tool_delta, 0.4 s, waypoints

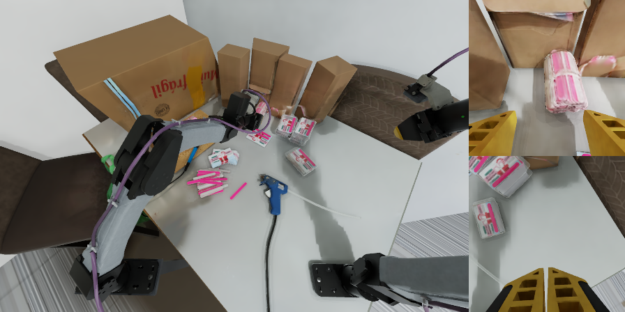R 425 328 265, -14 92 37, 94 1 33, 0. L 69 503 503, 44 49 75, 87 -2 -49, 62. Camera 547, 0 86 51, 100 0 0

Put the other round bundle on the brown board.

R500500500500500500500 L510519500500504501501
